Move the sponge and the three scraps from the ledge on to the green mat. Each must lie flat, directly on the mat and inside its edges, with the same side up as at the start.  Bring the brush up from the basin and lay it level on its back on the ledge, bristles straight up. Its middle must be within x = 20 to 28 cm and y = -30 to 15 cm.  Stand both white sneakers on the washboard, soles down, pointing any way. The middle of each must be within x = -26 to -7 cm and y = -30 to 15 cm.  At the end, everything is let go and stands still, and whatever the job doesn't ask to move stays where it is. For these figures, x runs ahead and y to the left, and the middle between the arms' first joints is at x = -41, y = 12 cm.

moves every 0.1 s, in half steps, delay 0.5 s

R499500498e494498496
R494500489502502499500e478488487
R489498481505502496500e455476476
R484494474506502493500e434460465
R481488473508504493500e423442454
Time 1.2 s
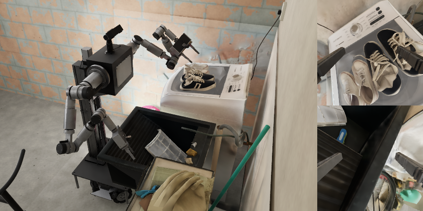C535 R466794543554581478515465407092e377780546 L570718716574562474443538427092e534734748

R482478475512504491500e422426445
R485468482516502490500e423408441
R491458493520502491500e428388437
R500446506524500489500e445376437
R509434520528498490500e456364439
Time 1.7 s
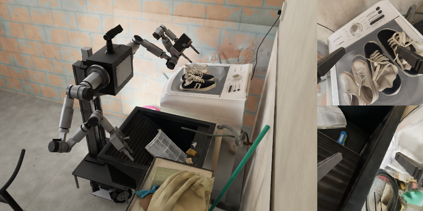C535 R465792540558579481512469406092e367773541 L570718716574562474443538427092e534734748

R520430537531500491500e482362440
R530426553533498492500e501360444
R537424565536496493500e519368453
R540426575538496494500e534382460
R541434577537496497500e545398466
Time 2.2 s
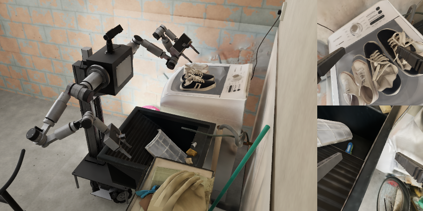C535 R463781539566575496507488401092e350746526 L570718716574562474443538427092e534734748

R537446572534498500500e552414473
R532456565530498502500e550434480
R524466547520498501500e539454486
R514482527511498500500e523476494
R504494511e509490497
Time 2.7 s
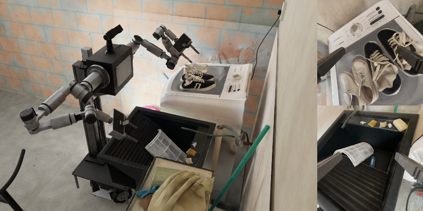C535 R473760556571567521508523403092e352713513 L570718716574562474443538427092e534734748

hold
hold
hold
hold
R502506493497502503500e508492497
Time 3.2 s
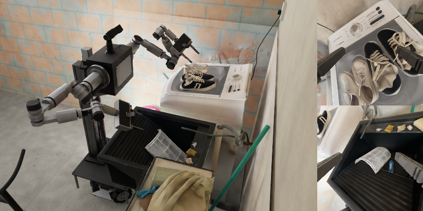C535 R479751568571561536508543410092e361699508 L570718716574562474443538427092e534734748

R511518472490504508500e525476493
R523532447480504516500e552460490
R537540427473508520500e578450486
R553544417468510524500e606446487
R567542422466510523500e631452492
R586540439467510521500e654468501
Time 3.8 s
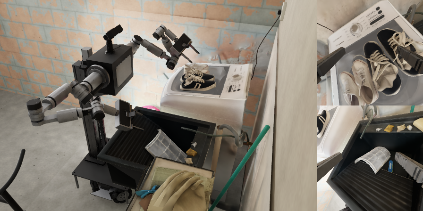C535 R480752567570563534507541409092e364697508 L570718716574562474443538427092e534734748

R601540463471512519500e669490513
R612542493477514513500e675516525
R612546527484514508500e667542537
R605552553490514508500e657556551
R587556568498516507500e635570559
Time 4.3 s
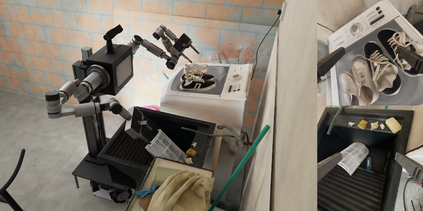C535 R494762546558581508492515401092e389687506 L570718716574562474443538427092e534734748

R567556578502516506500e609572560
R546552573506516504500e583568557
R528542560506512504500e557554545
R515526535503508503500e532532529
R506510515e513512512
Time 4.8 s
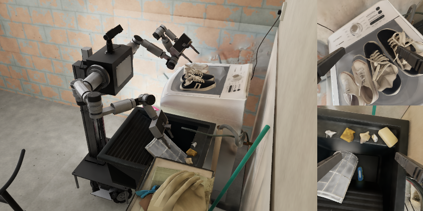C535 R523774549549586487477498403092e432693514 L570718716574562474443538427092e534734748

hold
hold
hold
hold
R509498497499502498500e503504503
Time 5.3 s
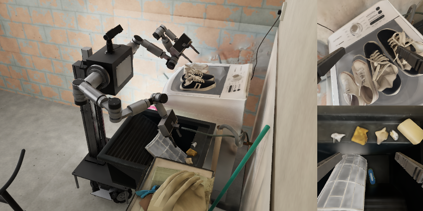C535 R532784563544588485466501406092e449707526 L570718716574562474443538427092e534734748

R535490491501506496500e510512511
R560484484502510493500e521526522
R574486475502516493500e526536531
R574496464503522497500e532544540
R561514456505524502500e529550545
R539536456507526508500e528552547
R513562459510526516500e524550549
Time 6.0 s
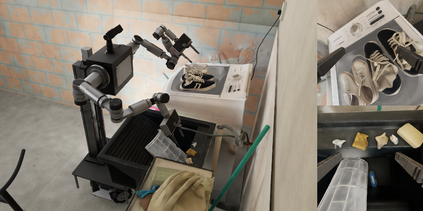C535 R538783561546587483462502407092e451709528 L570718716574562474443538427092e534734748

R491578469511524519500e520548548
R473580478509520520500e514540539
R469568490507514519500e510530533
R478542497505508513500e508518523
R490518502502502506500e503506508
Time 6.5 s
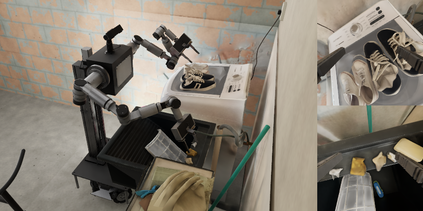C535 R553786550540589477443505418092e459721539 L570718716574562474443538427092e534734748

R498504501
hold
hold
hold
R501500502500500500483
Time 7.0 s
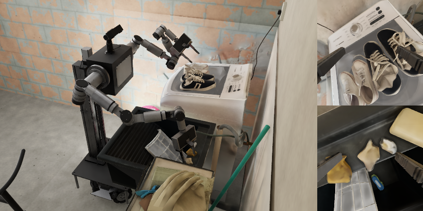C535 R548802546523595479432500427092e462729547 L570718716574562474443538427092e534734748

R499502503500498500483
R499504503500498500492
R497504503
R497504503
R499504503500498500482
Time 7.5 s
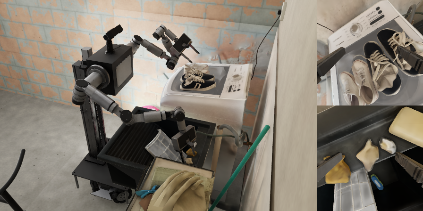C535 R548803546523595479432500427088e462729547 L570718716574562474443538427092e534734748

R499504503500496500483
R497504503500498500491
R497504503
R499504503500498500500
hold
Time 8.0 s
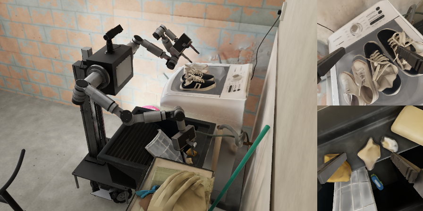C535 R548803547523595479433500426073e462730547 L570718716574562474443538427092e534734748

hold
hold
hold
R500506500e498504501
R503518497e499506503
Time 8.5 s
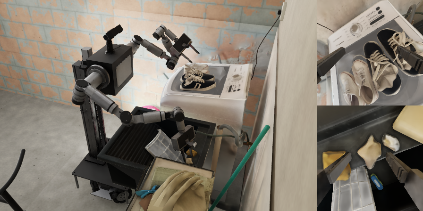C535 R547804547523595479434500425060e461731547 L570718716574562474443538427092e534734748

R503522497e499506504
R501510497e498504501
hold
hold
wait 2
R500504500
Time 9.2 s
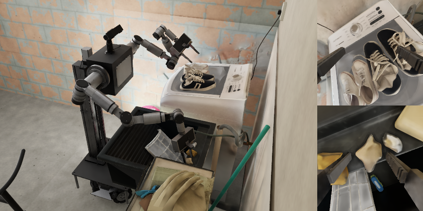C535 R547807547524595480434500425060e461732547 L570718716574562474443538427092e534734748

R501506497
R501506497
R500506500
R502506499500500500495
R501508497500500500495
R500506500502502499491
R497508499500502500491
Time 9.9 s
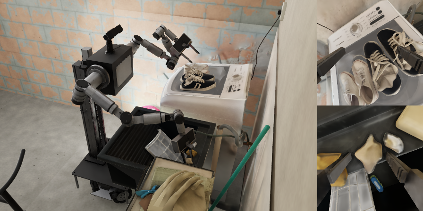C535 R548808547524595480434500424060e461732547 L570718716574562474443538427092e534734748

R496506499500500500491
R498502501500500500491
R498504501500500500491
R499502503500500500491
R498502501500500500491
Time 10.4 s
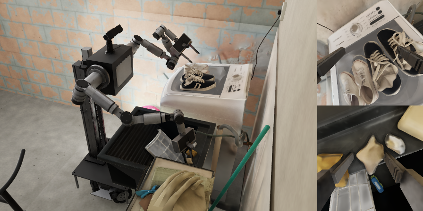C535 R548808547524595480435500424051e461732548 L570718716574562474443538427092e534734748

R497500499500500500491
R497500499500500500491
R500500500501502502495
R500502500501502502495
R498490501500500500495
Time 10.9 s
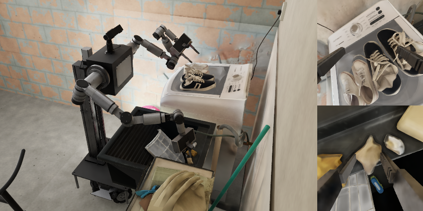C535 R548808547525595479435500424039e461732547 L570718716574562474443538427092e534734748

R498478501500500500506
R500474500
R502474499
R500486500
R500496500
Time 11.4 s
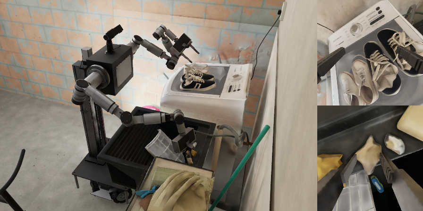C535 R548808547524595480434500424038e461732548 L570718716574562474443538427092e534734748

hold
hold
R500466477499502498500e495486481
R496378420497506492500e484446444
R482282368494512485500e464402409
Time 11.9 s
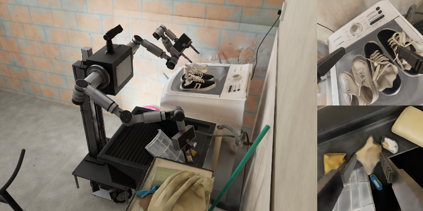C535 R548803547523595479435500424038e461729546 L570718716574562474443538427092e534734748

R453242355493514481500e444380399
R431270376493512486500e435392415
R445346426495506491500e454428451
R477440472e480472480
R495490493
hold
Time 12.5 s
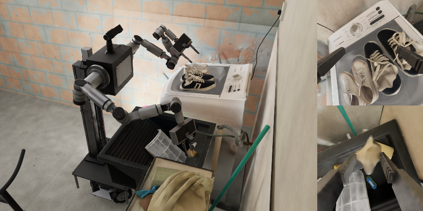C535 R544771528529593476430503429038e457717535 L570718716574562474443538427092e534734748

hold
hold
R487514475501500502500e486504486
R451544413503500509500e453506458
R404574348506502515500e413508432
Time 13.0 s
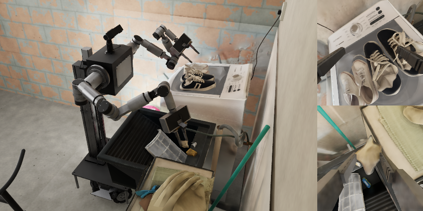C535 R535745514533590472427505431038e445703522 L570718716574562474443538427092e534734748

R369584322507504514500e387508424
R365576341509506512500e390506438
R402548395505506507500e425502464
R459516458e470502488
R491502493
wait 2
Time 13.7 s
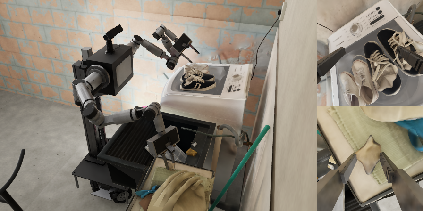C535 R514760484523594476427501431038e431705512 L570718716574562474443538427092e534734748

hold
hold
R500506500
R499510503
R499512504
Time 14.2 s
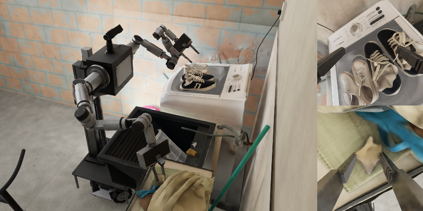C535 R505764475521595477426500433038e422705507 L570718716574562474443538427092e534734748

R499514503
R498508501500500500517
R498502501500500500517
R500500500500500500509
hold
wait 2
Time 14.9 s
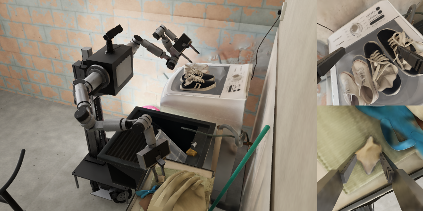C535 R505767476521595477426500432041e422706507 L570718716574562474443538427092e534734748

R499490503
R497480503
R496478501
R499476503
R505478509500500500529
R512482515500500500529
R512484515500500500519
R507492506500500500506
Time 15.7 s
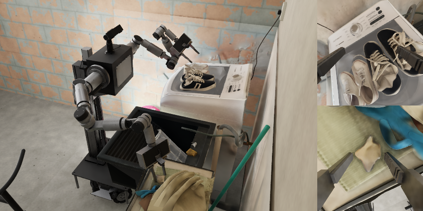C535 R504764476521595477427500432054e422705507 L570718716574562474443538427092e534734748

hold
hold
hold
hold
R532506548499480503500e526504512
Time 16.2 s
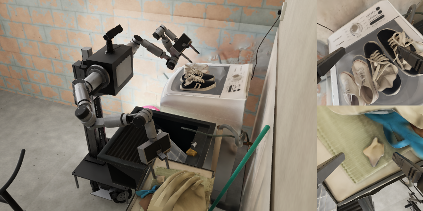C535 R506760479521595477427500432083e424703508 L570718716574562474443538427092e534734748

R596518659495434508500e576512538
R629526747490402512500e608518563
R591520707493420509500e587514558
R533508590497466503500e537506527
R506502515
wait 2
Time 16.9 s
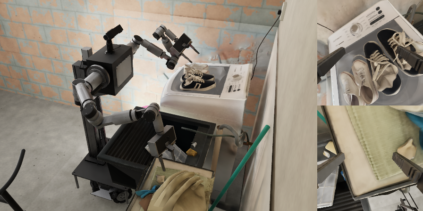C535 R519762500524595481452495413083e432705512 L570718716574562474443538427092e534734748

hold
R517516517503494501500e512508510
R555560563504480501500e540528534
R590610618508462499500e565552561
R600642657509452497500e573568584
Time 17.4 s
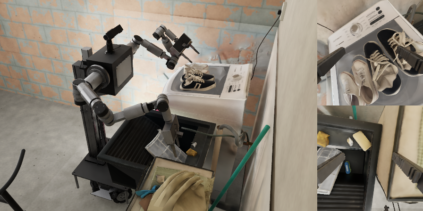C535 R528764520526595486476492403083e444708521 L570718716574562474443538427092e534734748

R585648673509454497500e566572593
R559628655508462497500e551562588
R531580608506476498500e530540559
R510532545504490499500e511516524
R503506508
R500500500
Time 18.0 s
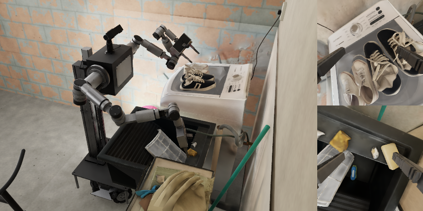C535 R546788546530596499505497400083e454717531 L570718716574562474443538427092e534734748

hold
hold
hold
hold
R506506500e505500509
